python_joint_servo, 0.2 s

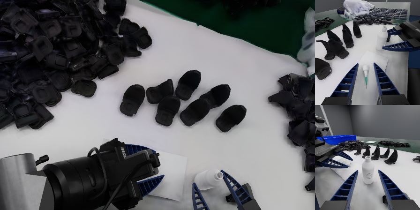R joints 38 -28 34 -100 162 35 74, 215 -136 35, 93 33 -17, 34 -94 0, 62. L joints -32 54 -79 -106 -150 1 -94, 256 -24 23, 23 -86 -46, -97 -26 0, 45. Camera 142 170 707, 32 -29 -90, -9 -96 27
right.servo_j([0.662, -0.480, 0.589, -1.741, 2.819, 0.615, 1.283])
right.gripper.move(0.062)
left.servo_j([-0.563, 0.943, -1.372, -1.858, -2.612, 0.021, -1.638])
left.gripper.move(0.045)

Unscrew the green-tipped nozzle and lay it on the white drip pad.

right.servo_j([0.721, -0.520, 0.596, -1.761, 2.823, 0.664, 1.285])
right.gripper.move(0.063)
left.servo_j([-0.555, 1.007, -1.344, -1.950, -2.604, -0.013, -1.646])
left.gripper.move(0.046)
